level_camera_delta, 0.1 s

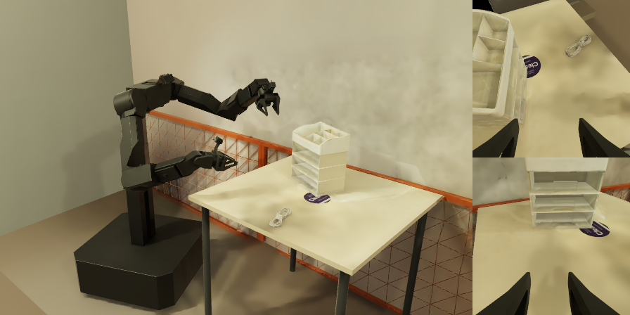R -12 645 1709, 92 20 34, 35 0 -94, 35. L 167 468 1881, 28 64 -71, -93 0 -36, 55. Base. Camera 798, 0 34 94, 100 0 0

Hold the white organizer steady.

R500500500500500500501 L500500500500500500501 B510504500
